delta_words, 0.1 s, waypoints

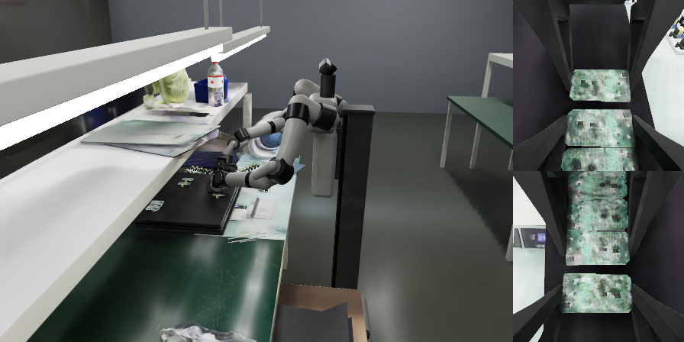R -149 773 1949, -8 80 -60, -99 0 14, 53. L -157 778 1902, 13 53 84, 99 -1 -15, 53. Camera 855, 0 34 94, 100 0 0

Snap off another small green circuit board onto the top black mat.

R left 6 up 7 away 4 tipaway 0 close 40 L tipaway 0 close 40
